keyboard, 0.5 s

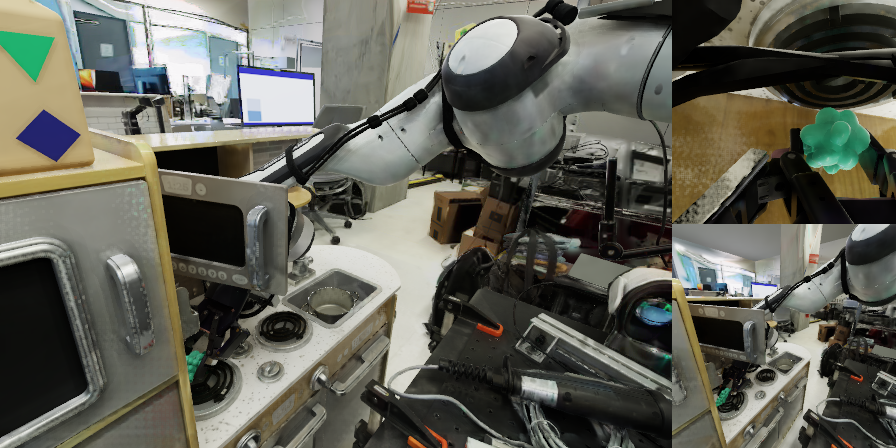R -228 450 438, -33 71 -62, 91 6 -42, 40. Camera 511, 2 36 93, 100 -5 0

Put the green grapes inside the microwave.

> a2 r73 w38 k1 e20 l2 x40
